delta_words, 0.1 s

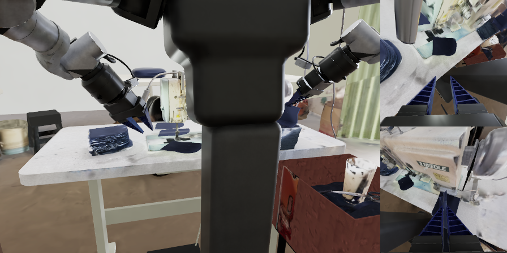R 362 165 862, -52 66 54, 80 15 59, 9. L -138 219 724, 50 75 43, 86 -36 -37, 38. Camera 331, 0 28 96, 100 0 0

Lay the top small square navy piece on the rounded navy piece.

R left 7 up 13 away 1 tipnear 1 ccw 3 tipleft 1 close 9 L right 0 open 1
